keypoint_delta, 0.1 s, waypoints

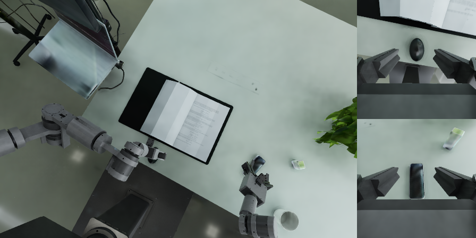R 361 1003 -39, 44 76 47, 72 1 -69, 71. L -121 994 32, 3 100 0, 96 -3 -29, 70. Camera 1084, 0 98 18, 100 0 0

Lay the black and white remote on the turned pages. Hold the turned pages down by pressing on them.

R500529501497502501503502495 L476511530505491505551505495
